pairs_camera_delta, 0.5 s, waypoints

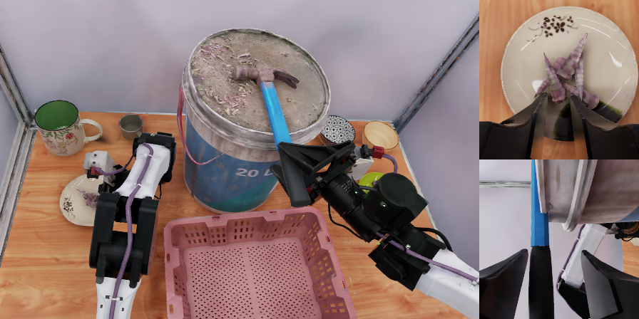R 76 -2 648, -62 -69 38, -13 57 81, 61. L -323 101 904, -90 31 31, -9 -82 57, 28. Camera 867, 16 -57 -81

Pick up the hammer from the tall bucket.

R: position x=-4 y=-9 z=-10 rotation rx=+2.3 ry=-0.5 rz=+1.6 grip=-5 | L: position x=-8 y=+1 z=-1 rotation rx=-0.7 ry=-0.6 rz=+0.7 grip=-1
